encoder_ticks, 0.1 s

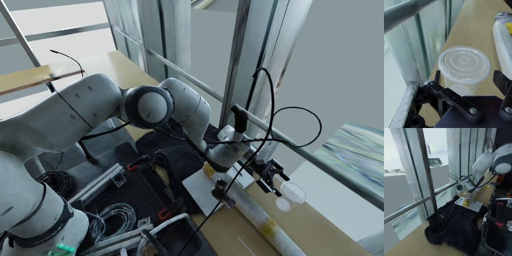R joints 10 75 -32 -71 -64 140 -46, 730 -316 118, 22 -90 -37, -97 -24 1, 87. Camera 210 -383 804, 43 58 -69, 81 -59 0
2166,2906,1681,1240,1322,3635,1526,87

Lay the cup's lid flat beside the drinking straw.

2164,2907,1678,1240,1320,3647,1526,87
